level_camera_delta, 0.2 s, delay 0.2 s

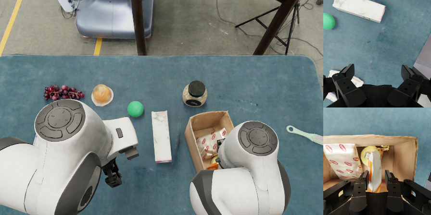R 196 738 127, 7 100 2, 26 0 -97, 30. L -129 640 123, 4 100 1, 36 0 -93, 85. Camera 888, 0 92 40, 100 0 0

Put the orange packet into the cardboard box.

R504454478499500501515 L500500500500500500500
